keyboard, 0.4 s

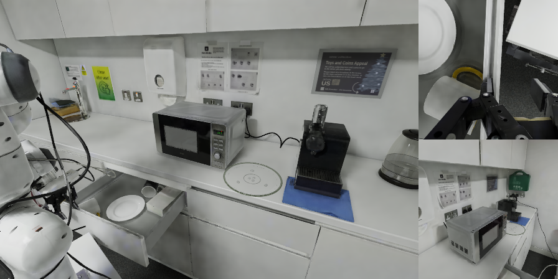R -600 643 667, 29 96 2, -37 13 -92, 49. Camera 580, 0 42 91, 100 1 0

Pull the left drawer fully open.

> d1
